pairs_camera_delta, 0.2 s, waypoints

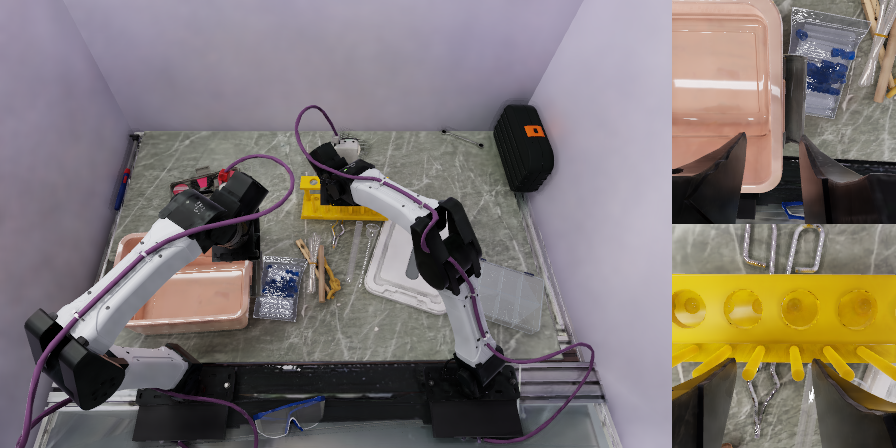R 19 -68 1067, 7 -13 99, 100 2 -6, 56. L -191 61 840, -5 11 99, 100 -4 5, 40. Camera 965, 2 -52 -86

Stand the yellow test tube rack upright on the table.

R: position x=+0 y=+0 z=+0 rotation rx=-0.1 ry=+0.0 rz=+0.0 grip=-1 | L: position x=-1 y=+2 z=+0 rotation rx=-0.4 ry=-0.1 rz=+0.2 grip=-1
